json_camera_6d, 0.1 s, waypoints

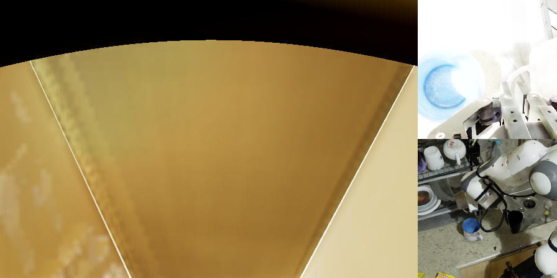R -108 493 1333, -32 91 27, -94 -33 -4, 13. Camera 1510, 0 -77 -64
{"arm": {"position": [-0.108, 0.493, 1.333], "rotation": [-0.055, 0.264, -0.963, -0.945, -0.326, -0.035], "gripper": 0.013}}

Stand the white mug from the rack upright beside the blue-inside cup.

{"arm": {"position": [-0.071, 0.500, 1.309], "rotation": [0.080, 0.477, -0.875, -0.940, -0.257, -0.226], "gripper": 0.000}}
